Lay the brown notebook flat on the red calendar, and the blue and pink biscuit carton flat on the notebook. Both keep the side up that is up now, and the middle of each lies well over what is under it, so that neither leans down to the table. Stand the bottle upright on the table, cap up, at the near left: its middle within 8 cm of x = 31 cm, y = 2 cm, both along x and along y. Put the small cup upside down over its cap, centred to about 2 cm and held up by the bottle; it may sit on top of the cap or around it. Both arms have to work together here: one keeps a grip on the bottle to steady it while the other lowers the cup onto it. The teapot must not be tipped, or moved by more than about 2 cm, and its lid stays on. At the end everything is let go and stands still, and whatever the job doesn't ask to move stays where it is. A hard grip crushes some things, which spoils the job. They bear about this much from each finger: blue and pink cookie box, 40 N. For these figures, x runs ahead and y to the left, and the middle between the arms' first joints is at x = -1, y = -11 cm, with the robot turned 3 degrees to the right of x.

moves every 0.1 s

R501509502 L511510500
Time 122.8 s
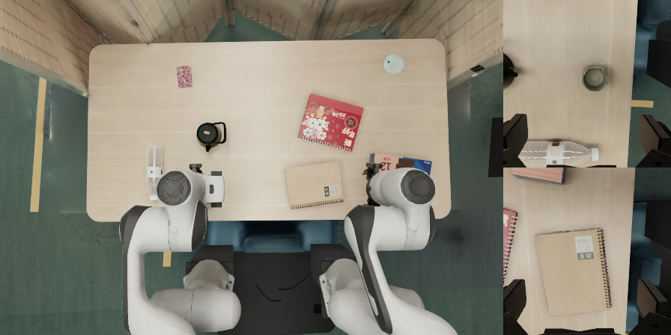C587 R584766251500600498501498400085e586680134 L463765250501600498500498400085e460680133

R503519503500499501500 L523519500500499499500
R504528505 L533529500
R505536505499498502500 L540536500500497498500
R507540505499497502500 L542540500499496498500
R507541506498496502500 L541541500499495498500
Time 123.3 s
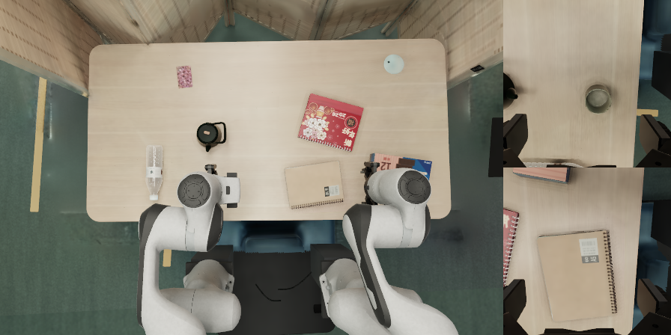C587 R585774252499600500501500400085e586678137 L474773250502600500501500400085e460679134

R508540506498496502500 L540540501499495498500
R507540506498496502500 L540540501499496498500
R507539506499496502500 L539539501498496498500
R507540506499497502500 L539540500498496498500
R507540505499497502500 L539541500498496498500
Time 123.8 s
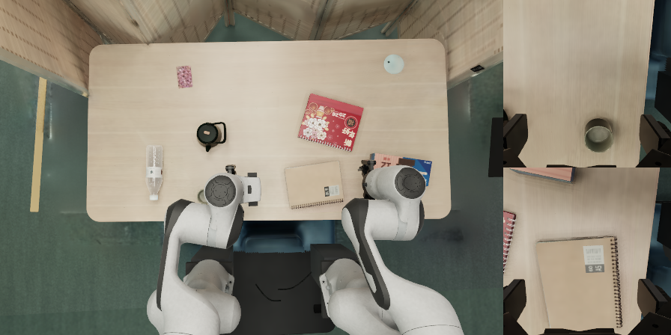C587 R587786254498600500504500400085e587675145 L488785250504600501503501400085e461676142

R507540504499497502500 L538542500498496499500
R507541504498496502500 L537543500498495499500
R506543504498496502500 L537544500498495498500
R505543504498496502500 L536544500498496498500
R505544505499497502500 L535546499498496498500
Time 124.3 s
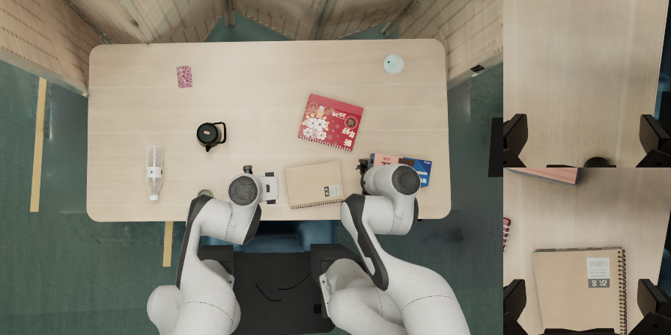C587 R589798256497600500507500400085e587673156 L500798251504600502506501400085e464673155

R504546504499497503500 L534547499498496498500
R503545504499497503500 L534547498498495498500
R503547503498497503500 L533547499498495498500
R502547503498497503500 L534548499498495498500
R502548503498497502500 L533547500498496498500
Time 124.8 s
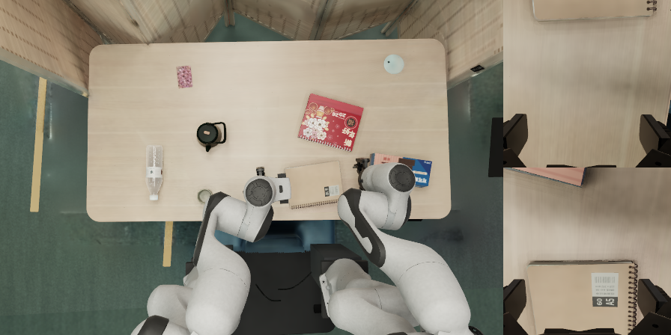C587 R590812258494600500509501400085e588672172 L511812250506600503509502400085e469673172

R503548503499497502500 L533548501498496498500
R504549504499497502500 L533548502498497498500
R505546504499497501500 L532547503498497498500
R505537503498497500500 L525538502497497499500
R505532505498498500500 L522533502497497499500
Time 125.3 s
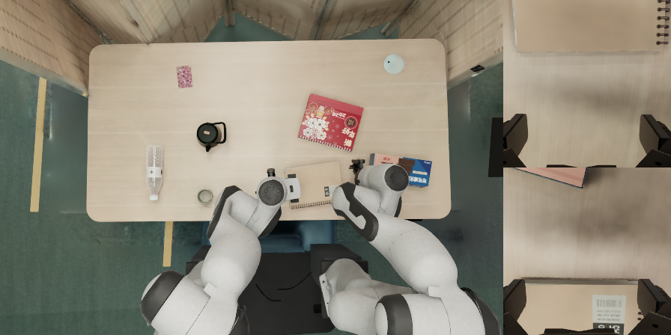C587 R591826258492600500511500401085e587674188 L521826250508600502511501401085e474676190

R504527506 L518529503498498499500
R503524506 L515525504
R502523505499498500500 L513523503
R501521504 L511521502
R500519504 L510519502499497500500
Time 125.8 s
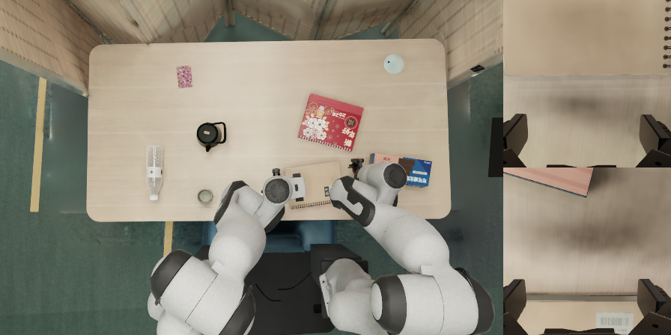C587 R592832259492600499512500401085e586677197 L525832250508600501512500401085e477680199

R501518503500497500500 L508518502
R501517503 L508517503
R502516503 L507517503
R503516502 L507516503
R504513502 L505514502
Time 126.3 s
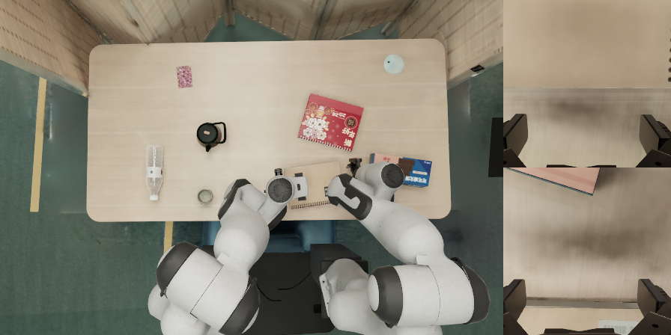C587 R592835260492600499513500401085e585678201 L527835250508600501513500401085e479682202

R503511502 L504511502
R503509502 L502509502
R502508502 L502508502
R502508502 L501508502
R502508501 L501508502
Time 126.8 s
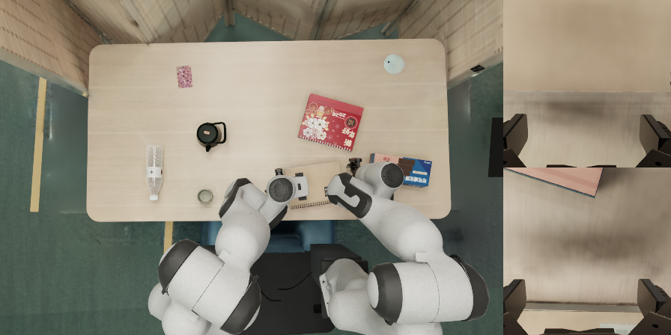C587 R592836260492600499514500401085e585679202 L528836251508600501513500401085e479683203

R503507501 L501507501
R502506501 L502506501
R501503501 L501503501
L501501501
hold
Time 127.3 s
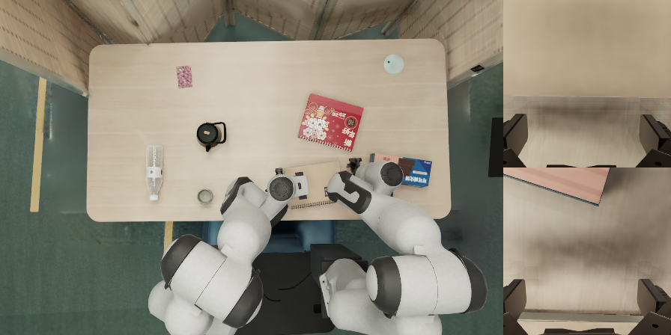C587 R592838260492600498514500401085e585680205 L528839251508600500514499401085e480684205

R500498500 L500498500
R500498499 L499498499
R500498499 L499498499
R500498499 L499498499
R500498499 L499498499
R500498499 L499498499
R500498499 L499498499
R500498499 L499498499
R500498499 L499498499
R500498499 L499498499
R500498499 L499498499
R500498499 L499498499
R500498499 L499498499
R500498499 L499498499
R499501498 L499501499
R499503498500500501500 L499503498
R499506497500500502500 L499506497
R499508496 L499508497
R500511496499500502500 L499511498
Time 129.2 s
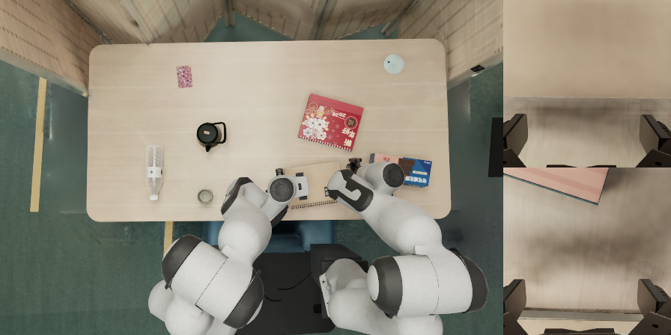C587 R592839260490599499514501401085e586680205 L528839251508600501514500401085e481684205

R500513496 L500512498
R500515496 L500514499
R500518496498501501500 L501516499
R499520496 L501518499500501499500
R500521496498500501500 L501520498
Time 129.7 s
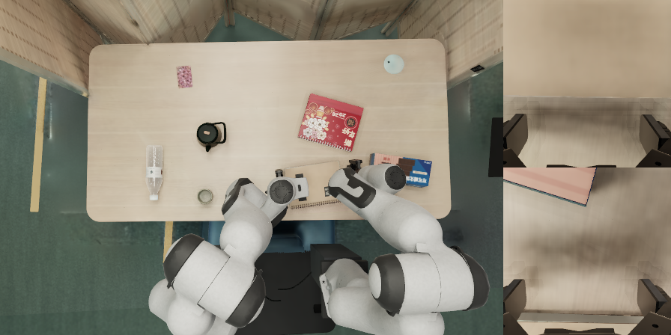C587 R592840259487599500513501401085e587681206 L528840250508600502513501401085e482685206

R499521498 L502520498
R499520499498500501500 L502520498
R496518500 L505518500
R494516502 L508516501
R492514503 L511514503
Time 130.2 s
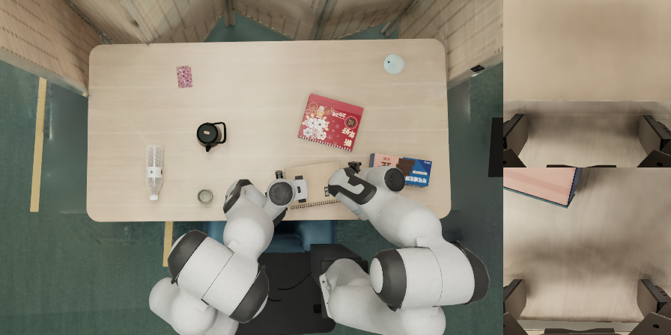C587 R592842257487599499513501401085e588682208 L528843249508600502513501401085e484686207

R490514503 L513515504
R487514503 L515514504
R486514501 L515514505
R485514500497500501500 L514515505
R485515499497500502500 L514515505
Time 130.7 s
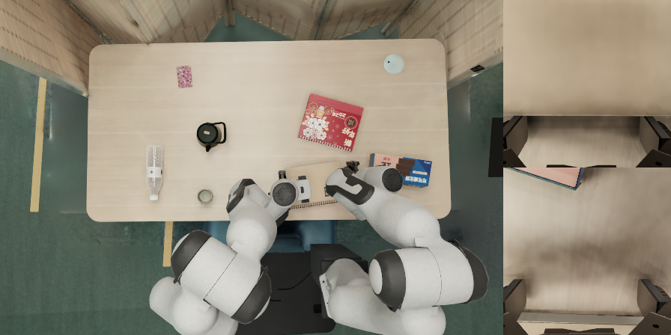C587 R590842258487599500514502401085e587682208 L531842249509600503512502401085e485686207

R485515498497500502500 L512514505499499499500
R484515498496500502500 L513514505
R485514497496500502500 L514514505
R485514497496500502500 L515513506499500498500
R483514496496500502500 L516513506
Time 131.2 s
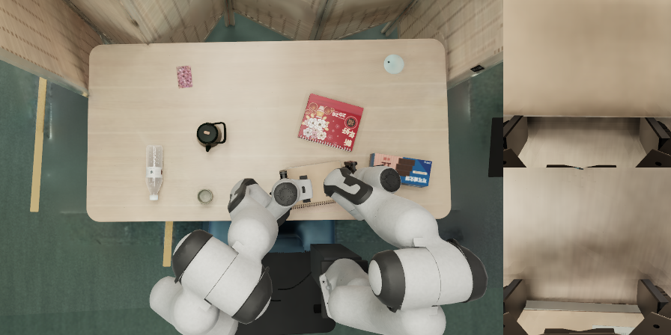C587 R588842258486599500514502401085e587682208 L532842250509600503513502401085e485686207

R481514496495500502500 L518513507
R476514495495500503500 L522512508500500497500
R472514494494499503500 L527511509500500496500
R470507493494499504500 L530503509501500496500
R468500493494499504500 L532495510501500495500
R469487493494499503500 L532480510501500495500
R470473492494498503500 L531465510501500495500
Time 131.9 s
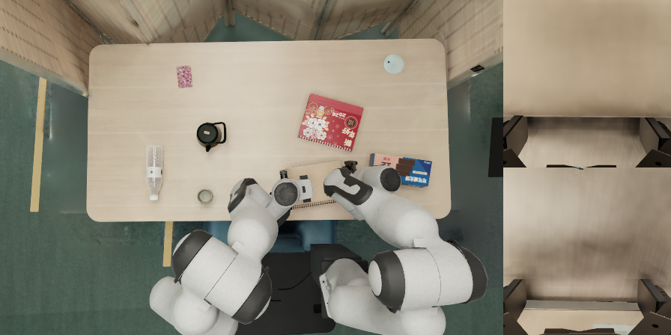C587 R588841258486599500513502401085e587681207 L533842250509600503514502401085e484686206

R471461491494498503500 L530451510501501496500
R471452489495499503500 L530440509501501496500
R471461486496499503500 L530450507502502495500
R471475484496499502500 L529465505502502495500
R470489482495499502500 L529480502502502495500
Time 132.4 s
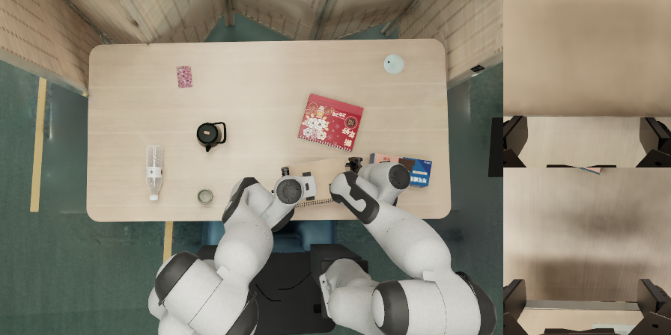C587 R588829260485599502513504401085e586676194 L533828251508600504514502401085e478679197

R470498481493499501500 L529491502501502495500
R471502483493498501500 L530495502500501495500
R472502484493498501500 L531495504500501494500
R472502485493498501500 L531494505500501494500
R473502485493498502500 L531494505500501494500
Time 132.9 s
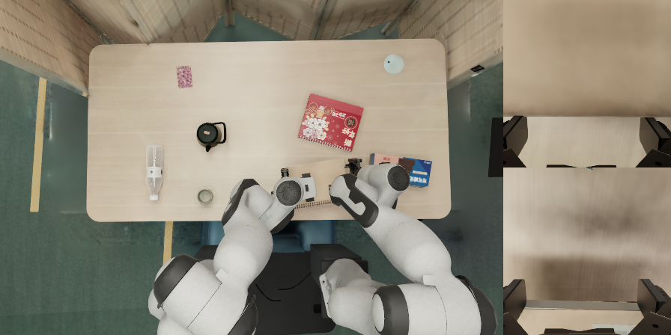C587 R588828259485599501513503401085e586675192 L532828250508600503514502401085e478679196

R473502486493499502500 L532494506501502494500
R473502486494499502500 L532493506501502494500
R473502486494499502500 L532493506501502494500
R476502498494501501500 L536494521501504494500
R478502509494504501500 L540495535500507494500
R481502520494506501500 L544496549500509494500
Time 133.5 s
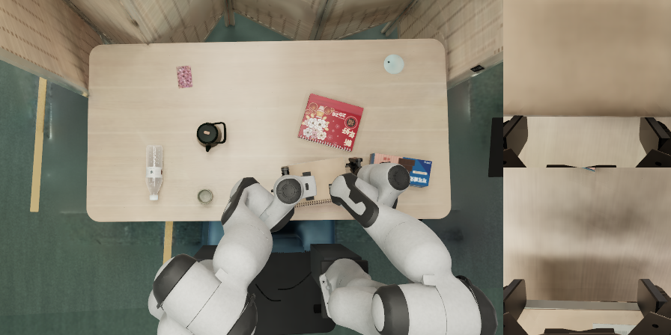C587 R588828261485599502511503401085e586675193 L533827253508600503512502401085e478679197

R483504529494507501500 L547500558500510494500
R483507534493508501500 L549505560499510494500
R483511535493508501500 L551509560498511495500
R482514536493508501500 L552512559498511495500
R482515537493508501500 L552513558498511495500
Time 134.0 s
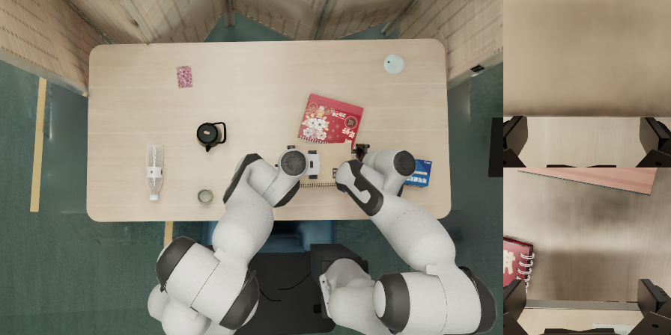C587 R592826273486599505500505400085e587677198 L536825272509600503501503400085e478684206

R481514538493508501500 L553512556498511494500
R480513538493508501500 L553512555498511494500
R479512539493508501500 L554511554498511494500
R478511540494508501500 L554511553498511494500
R478511541494509501500 L554511552498511494500
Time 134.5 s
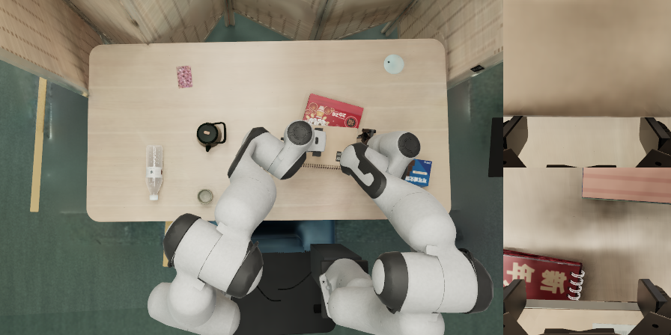C587 R597827287487599506489504401085e589681207 L541827291509600501490502401085e480692218

R477512542494509501500 L554511551497511494500
R477512543494509500500 L554512550497511494500
R477512544495509500500 L555513549497511493500
R476512545495509500500 L555514548497511493500
R475512544495508500500 L554514544497510493500
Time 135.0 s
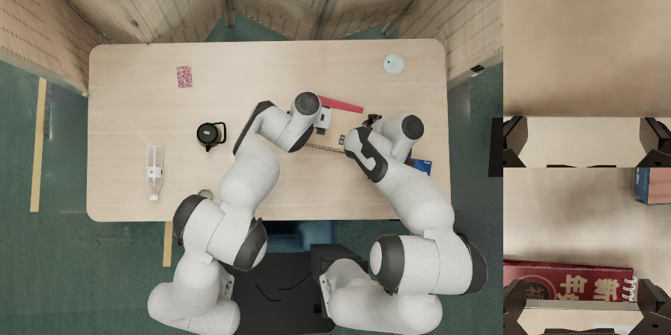C587 R600827299488599506478503403085e589686214 L546828311508600500479502402085e483704228

R474516538495507500500 L552519534497509493500
R472520533496506500500 L550523525496507493500
R470523523496504501500 L547526512496506493500
R469525516496502501500 L544526502496504493500
R468523512496501501500 L542522496497503493500
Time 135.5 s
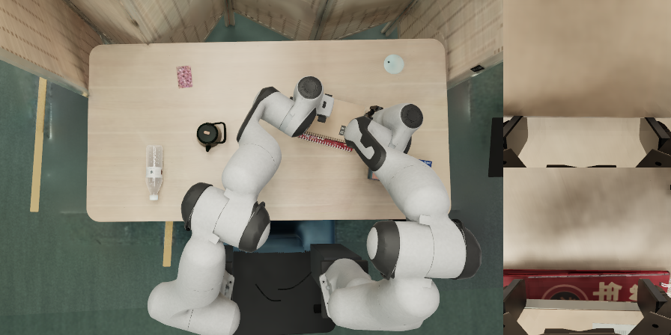C587 R602831306489599506473502404085e589690220 L548834320508600498473500404085e485714235

R467521510497501501500 L541517494497502493500
R467520510497501501500 L540513494498502493500
R467519511 L539511495498502493500
R467520511 L539511496499502493500
R467521511 L538512496499502493500
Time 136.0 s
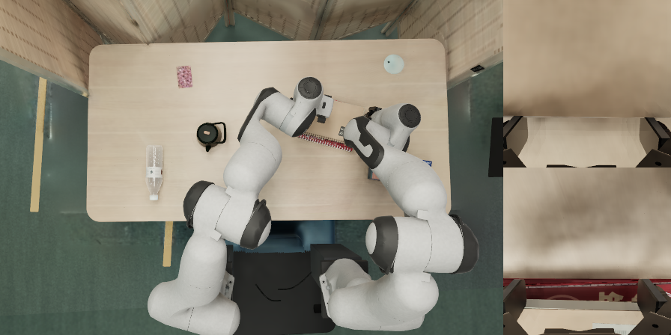C587 R602835306489599504473501404085e589692223 L549837320508600497473499404085e486717236

R467519511 L538512495499502493500
R466520511 L538515495499502493500
R466520511 L537517495499502493500
R466518511 L537517495499502493500
R466515511 L537517495499502493500
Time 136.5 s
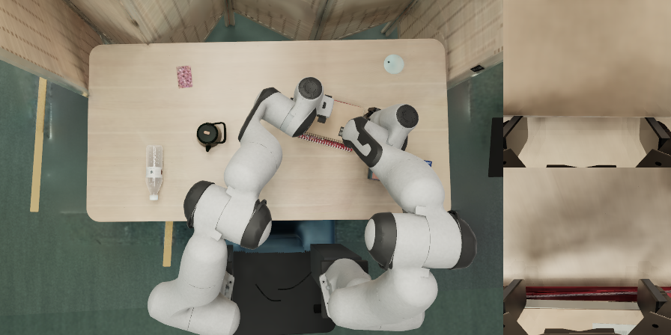C587 R603838306490599504472501404085e589694224 L549838320507600498473500404085e486717236

R466513511 L537517495498502493500
R466511511 L537517495498502493500
R466511511 L537517495498502493500
R466511511 L536517495498502493500
R466511510 L536517495498502493500
R466511510 L536517494498502493500
R466511510 L536517494498502493500
R476509508 L526514498499502494500
R486506505498501501500 L515511502499502495500
R495504502 L505508505499502497500
R505501499498501499500 L494505509499502498500
R512489498 L487493511499502498500
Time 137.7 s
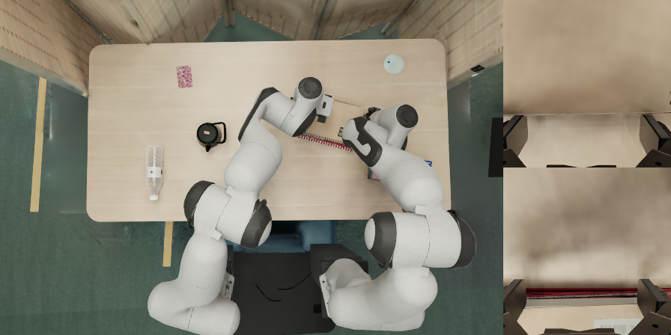C587 R603838306490599504472501404085e589693224 L548837321508600498473500404085e486717236

R518477496 L481481513499502497500
R520459493 L484463508498502496500
R520445490497499499500 L489448501497502494500
R525449482497498499500 L507452485495501493500
R530460474498498499500 L521462471495501493500
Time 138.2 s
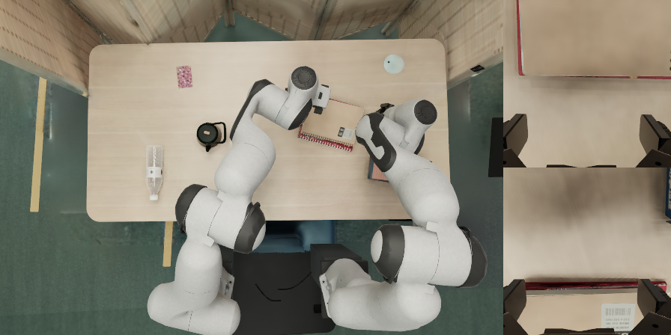C587 R610823306490599505471502404085e591688217 L545823326510599500474503404085e482711234

R528478472497498499500 L523480467495501494500
R531494467497497499500 L528495462495500495500
R532502466496496499500 L531503462495498495500
R534506466497496500500 L536506462495497495500
R526505473497497500500 L528505471496497495500
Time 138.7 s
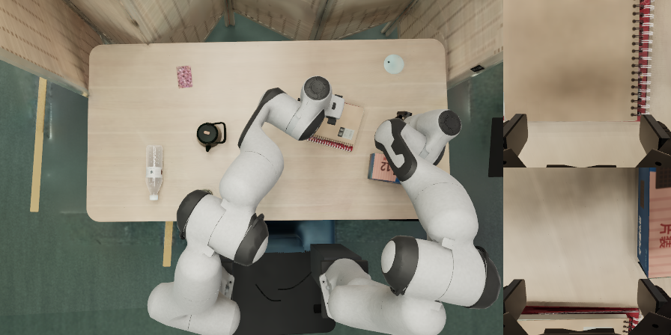C587 R623819298489599505474502403085e594683210 L556819314513599498474501404085e484706229

R526502474497498500500 L529503471497497495500
R526500473498498501500 L529501471497497495500
R530500471498497501500 L533501467497497495500
R523499475498498501500 L526500473497497496500
R524499474498498502500 L528501471497497496500
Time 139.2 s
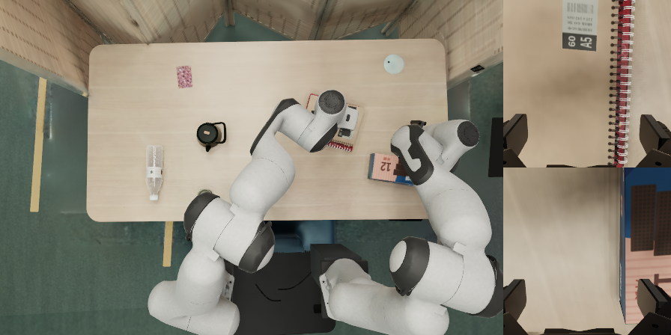C587 R634819290489599504477502403085e598683208 L568820305516599498476501403085e488705227

R524500474498498502500 L530501471497497495500
R528500471498498502500 L534501468497497495500
R521500476 L526501473497497496500
R522500475499498502500 L527501472497497496500
R523500475499498503500 L529501471497496496500
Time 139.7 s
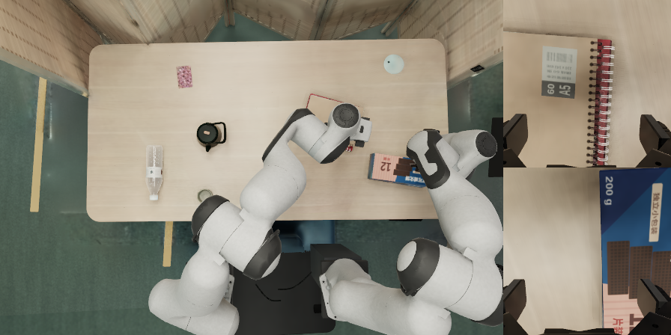C587 R645819283488599504479501402085e601682206 L579819296518598498478502402085e492704224

R527500472499498503500 L533501468497496495500
R521500477498499502500 L526501474497497496500
R523500476498499502500 L527501472497497496500
R524499476499498503500 L528501472497497496500
R526499475499497503500 L531501471496497495500
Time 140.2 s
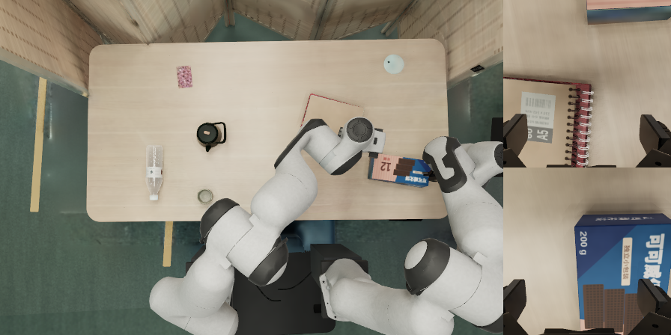C587 R655819275486599504482501402085e604682204 L590819287520598498480502402085e496704222

R523499479499498503500 L526501475496497496500
R521499482 L523502477496497496500
R517499487 L520503481497497496500
R515499489498499502500 L518503483497497496500
R513500491 L516504485497497497500
